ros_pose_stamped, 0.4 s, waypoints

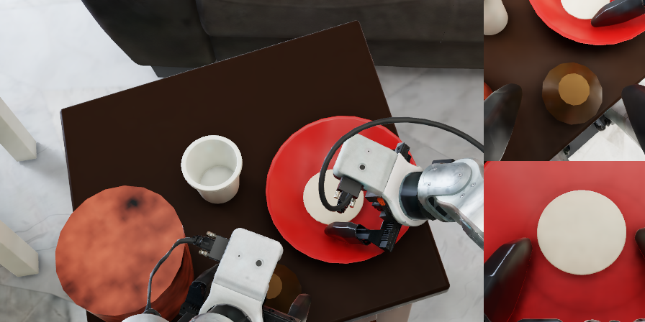R 319 -121 765, 45 55 -70, 77 -64 0, 77. L 231 -1 821, 50 -39 -77, -63 -77 -1, 77. Camera 4 1 1607, 43 -2 -90, -27 -96 -10
right_pose: {position: {x: 0.3188, y: -0.1213, z: 0.7655}, orientation: {x: -0.834, y: -0.392, z: -0.350, w: 0.166}}
right_gripper: {position: 0.0771}
left_pose: {position: {x: 0.2315, y: -0.0014, z: 0.8212}, orientation: {x: 0.886, y: -0.320, z: 0.318, w: 0.108}}
left_gripper: {position: 0.0768}

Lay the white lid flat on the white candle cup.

right_pose: {position: {x: 0.3226, y: -0.1152, z: 0.7636}, orientation: {x: -0.836, y: -0.394, z: -0.344, w: 0.165}}
right_gripper: {position: 0.0780}
left_pose: {position: {x: 0.2325, y: -0.0014, z: 0.8234}, orientation: {x: 0.885, y: -0.321, z: 0.319, w: 0.109}}
left_gripper: {position: 0.0780}
